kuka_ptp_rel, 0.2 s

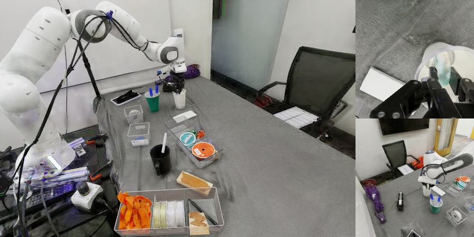R joints 20 49 -5 -80 3 128 71, 695 204 96, -2 -2 -100, 85 53 -3, 19. Camera 260 -731 621, 33 75 -57, 89 -44 -7

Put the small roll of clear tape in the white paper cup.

PTP_REL {A1 0.02, A2 -0.13, A3 -0.03, A4 -0.20, A5 -0.07, A6 0.12, A7 -0.04}
GRIP(33.8)
